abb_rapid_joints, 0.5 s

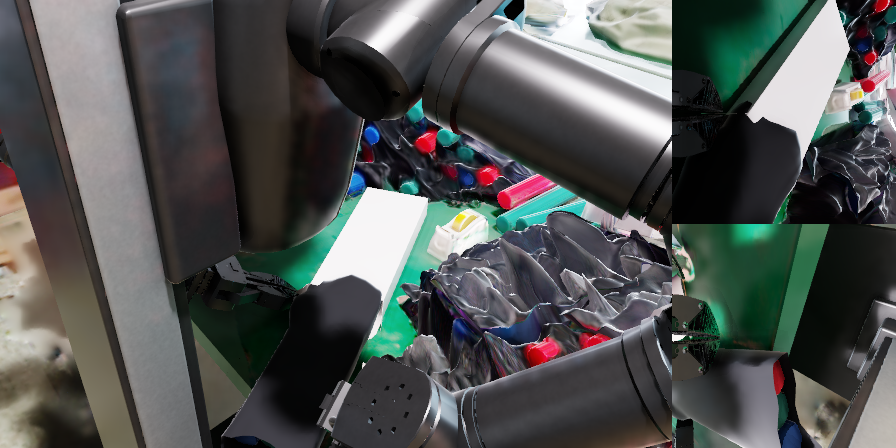R joints -30 -78 140 -123 136 33 34, -10 -173 25, 35 53 -77, -41 83 38, 0. L joints 34 45 -61 -114 8 -10 49, 110 61 20, 79 -31 -53, -37 -93 -1, 1. Camera -402 -561 716, 57 59 -57, 72 -70 0
T_ROB_R: MoveAbsJ [-29.8,-77.9,139.9,-123.2,135.9,33.2,33.9], vmax, fine, tool0;
T_ROB_R: g_MoveTo 0.0;
T_ROB_L: MoveAbsJ [34.4,45.3,-60.7,-113.6,8.4,-10.5,48.7], vmax, fine, tool0;
T_ROB_L: g_MoveTo 1.2;

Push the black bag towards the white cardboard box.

T_ROB_L: MoveAbsJ [34.8,45.0,-61.5,-113.7,8.1,-10.3,48.4], vmax, fine, tool0;
T_ROB_L: g_MoveTo 0.0;
